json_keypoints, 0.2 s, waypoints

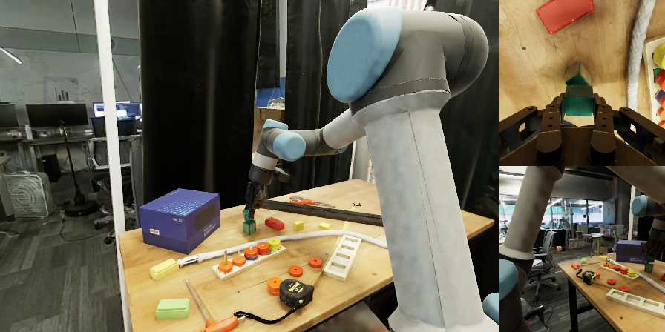R 650 -20 79, 12 29 -95, -92 39 0, 32. Camera 6 459 441, 78 -58 -25, -60 -80 -1
{"arm": {"points": [635.7, -54.1, 193.2, 673.6, -29.7, 79.1, 626.1, -9.7, 79.2]}}

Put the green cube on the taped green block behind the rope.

{"arm": {"points": [633.2, -58.7, 190.2, 657.0, -28.3, 76.2, 638.3, -20.3, 76.2]}}
